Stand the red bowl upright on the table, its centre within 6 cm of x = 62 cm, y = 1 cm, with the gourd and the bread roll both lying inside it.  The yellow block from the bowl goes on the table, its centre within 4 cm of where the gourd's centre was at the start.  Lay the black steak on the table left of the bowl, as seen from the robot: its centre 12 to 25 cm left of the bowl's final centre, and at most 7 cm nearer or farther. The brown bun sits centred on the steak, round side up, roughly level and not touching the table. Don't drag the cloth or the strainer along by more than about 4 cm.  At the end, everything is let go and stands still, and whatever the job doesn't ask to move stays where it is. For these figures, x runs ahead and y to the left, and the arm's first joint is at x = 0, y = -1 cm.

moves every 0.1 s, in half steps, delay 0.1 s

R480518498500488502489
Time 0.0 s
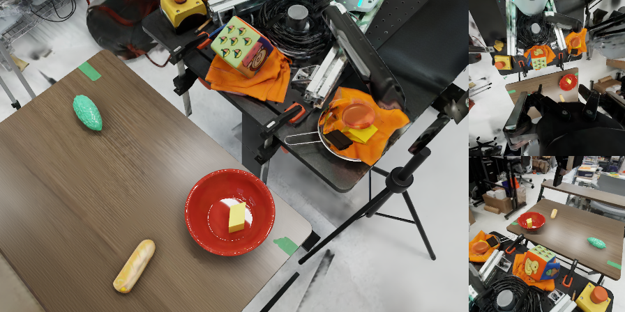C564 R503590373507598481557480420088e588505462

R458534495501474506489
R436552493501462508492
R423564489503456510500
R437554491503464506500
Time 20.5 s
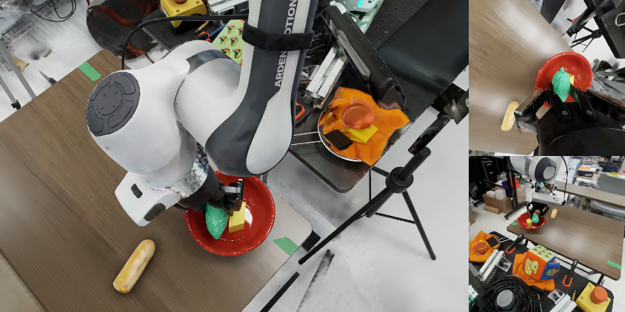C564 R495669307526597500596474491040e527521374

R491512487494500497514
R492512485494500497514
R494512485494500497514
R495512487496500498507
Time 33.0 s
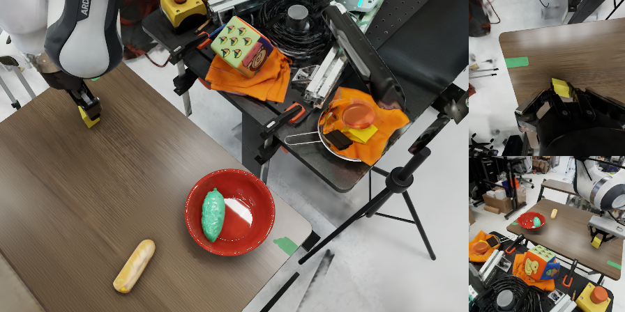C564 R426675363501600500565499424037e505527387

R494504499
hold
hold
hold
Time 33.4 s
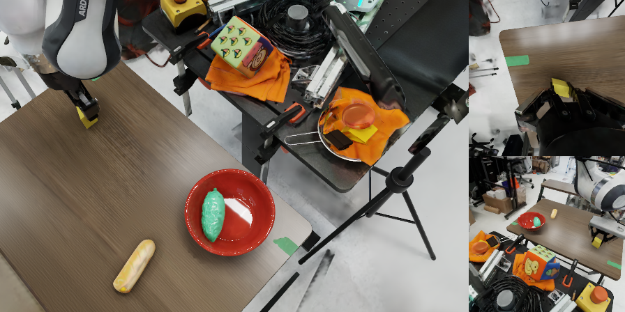C564 R426675363500600500565499424037e504528386

hold
hold
hold
R502498500500500500526
R502498500500500500526
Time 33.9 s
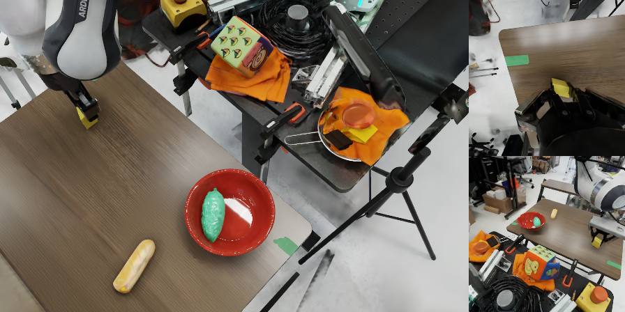C564 R426676363500600500565499424037e504528386

R502498500500500500526
R502498500500500500517
R502498500500500500508
hold
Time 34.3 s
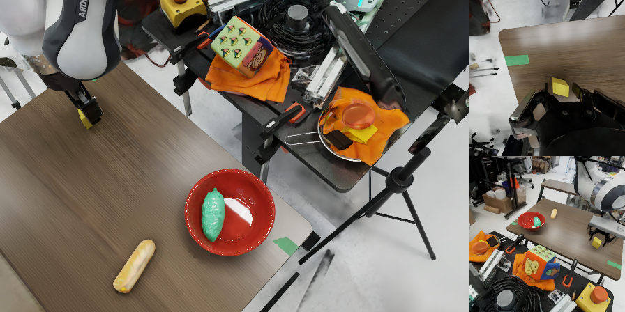C564 R425676363500600499565499424063e504528386

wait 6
R502468500500500500505
R502436500500500500505
R512398485502494500500
R525370475502488498500
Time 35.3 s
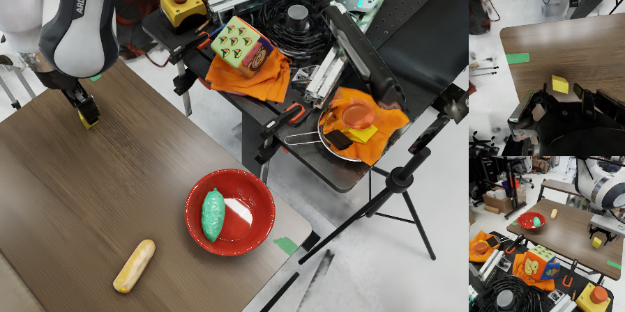C564 R424671361499600498566499425068e506525387

R543388454504486496500
R557416442504486496500
R563450437506488497500
R550478463508492497500
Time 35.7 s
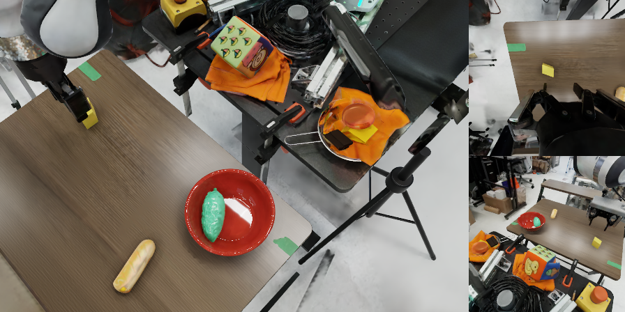C564 R428656350499600496572498431068e513518388

R546492463510494497500
R543498458508494497500
R544498445508492497500
R535498456508494499500
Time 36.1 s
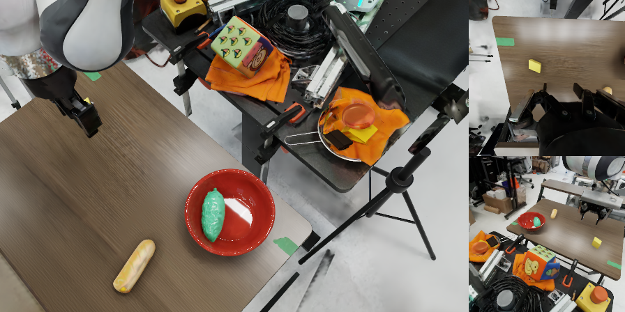C564 R434655341499600496576498435068e516517386

R532496449508494499500
R530496443508494499500
R532496431508492499500
R522500448508494499500
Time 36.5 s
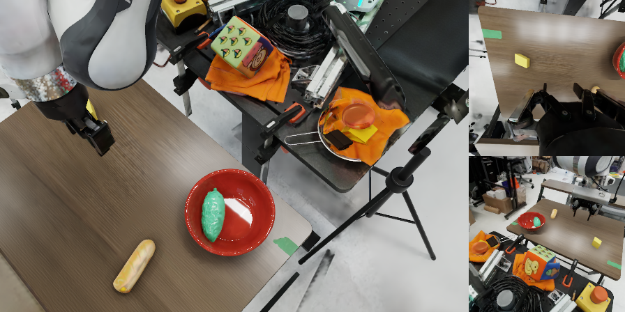C564 R440655331500600496579498439068e519517384

R522504444508494499500
R521508440510494499500
R524508430510492501500
R516510445510494501500
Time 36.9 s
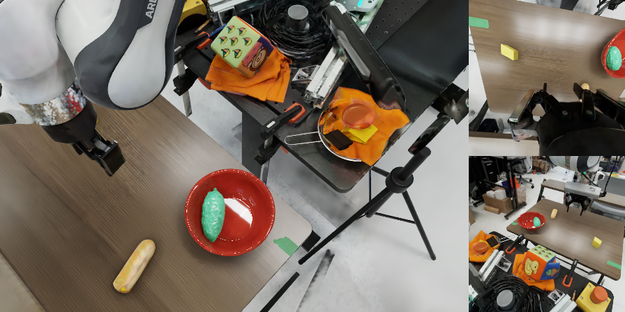C564 R445654321500600496582497443068e520518381

R518510442510494501500
R521510438510494501500
R524510428510492501500
R516510445510494501500
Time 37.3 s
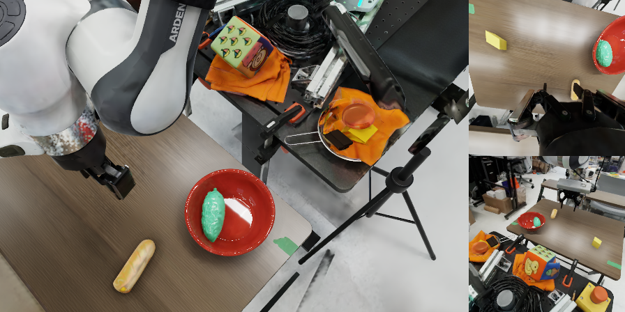C564 R450654310500600496585498447068e522520378

R516512441510494501500
R517514437510494501500
R520514428510492501500
R514514445510494501500
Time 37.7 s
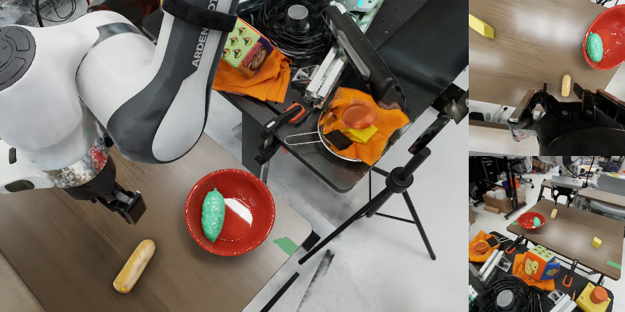C564 R455654300501600496587497451068e523523374

R512530449510496503500
R507544454510498503500
R507552458510498503500
R504552462510498503500
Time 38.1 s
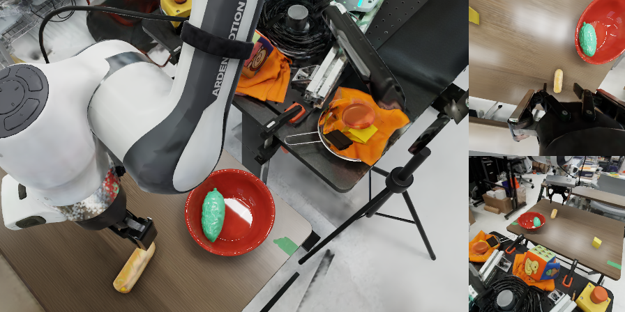C564 R459657292501600496589497455068e523528370

R499542472510500503500
R494538483510502503500
R491536493510502503500
R488534499510502503500
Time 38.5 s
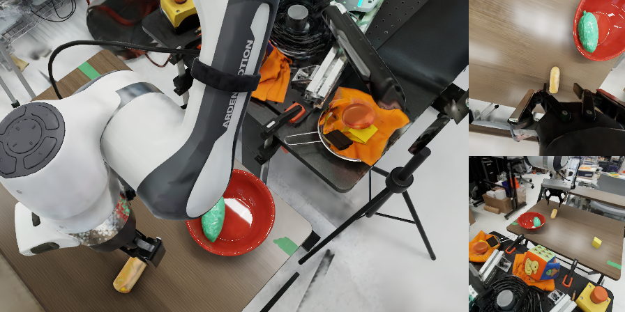C564 R460662288501600496590497456068e523532367

R490532499510502503500
R490530499508504503500
R490528499508504503500
R490528499508504505500
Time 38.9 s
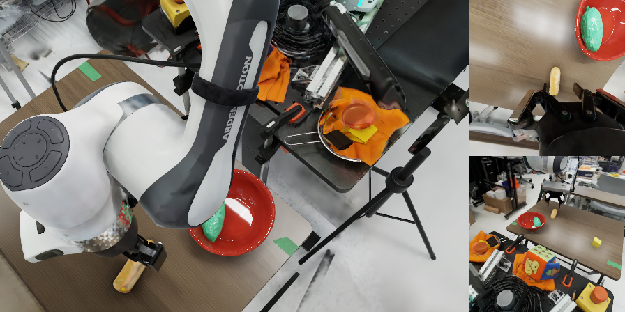C564 R460666287502600497590497456068e522535366

R490526499508504505500
R490522501506502505500
R490516501506502505500
R490512501506502505500
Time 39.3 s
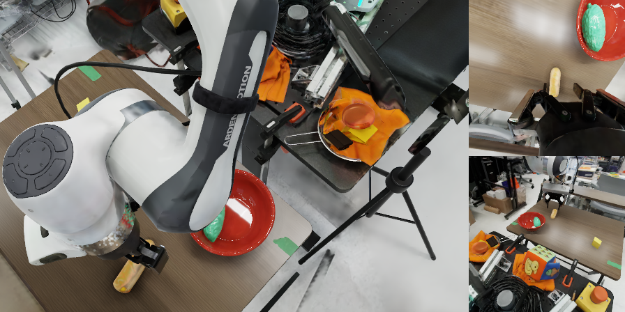C564 R461668287502600498590497456068e522536365

R488510501506502505500
R488510501506502505500
R488510501506502505500
R490510501506502505500
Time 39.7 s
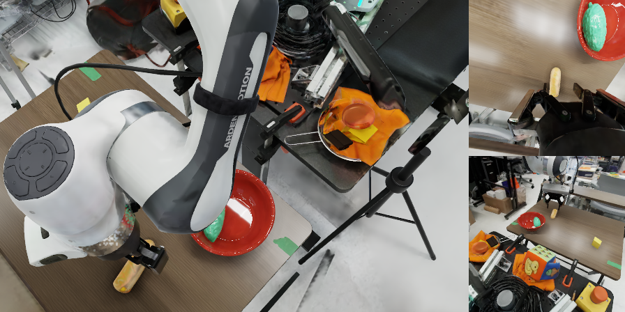C564 R460668287501600498590499456068e522537365

R494508501
R496504502
hold
hold
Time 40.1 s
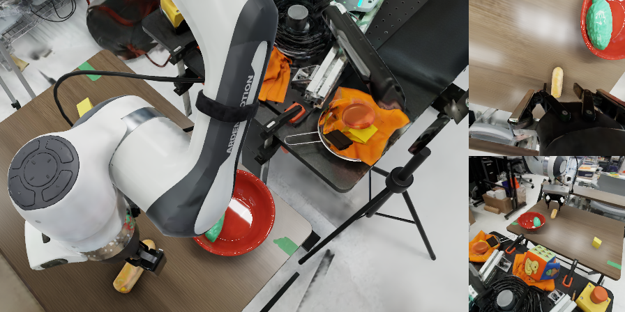C564 R459669287499600500589501455068e522538364

R502496502
R502496504
R502498504
R502498504
